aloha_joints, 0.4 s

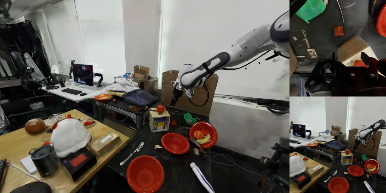R joints -33 64 26 -76 -25 145 -24, 751 -155 173, 18 8 -98, -33 95 1, 78. Camera 323 524 565, 70 -62 -36, -66 -75 1
[-0.578, 1.115, 0.454, -1.333, -0.436, 2.525, -0.415, 0.89]

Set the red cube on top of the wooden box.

[-0.666, 1.188, 0.492, -1.352, -0.440, 2.589, -0.612, 0.89]
